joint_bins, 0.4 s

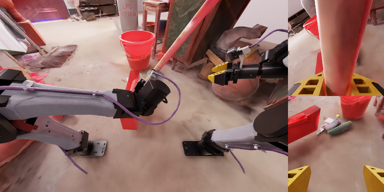R joints -35 79 82 -84 -61 -79, 274 -325 295, 56 68 -47, 77 -64 -1, 70. L joints -74 88 62 -4 -69 -1, 253 -3 254, 98 -3 -19, -12 -88 -47, 23. Camera -77 9 549, 63 -1 -78, 0 -100 1

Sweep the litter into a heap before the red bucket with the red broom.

128 128 128 128 128 128 192 110 143 122 116 117 95 0
